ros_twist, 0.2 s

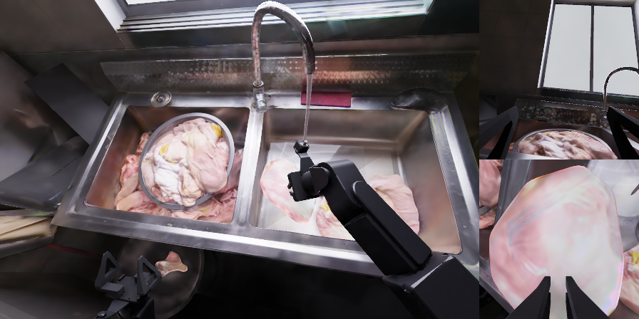R 533 -152 37, 8 47 -88, 39 -83 -41, 14. L 300 235 85, 74 10 67, 4 -99 10, 99. Camera 322 -139 630, 43 21 -88, 15 -97 -16

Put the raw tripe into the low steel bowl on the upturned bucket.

right_twist: {linear: {x: -0.122, y: 0.042, z: 0.069}, angular: {x: 0.14, y: -0.03, z: 0.28}}
right_gripper: {position: 0.000}
left_twist: {linear: {x: 0.000, y: 0.000, z: 0.000}, angular: {x: 0.00, y: 0.00, z: 0.00}}
left_gripper: {position: 0.100}
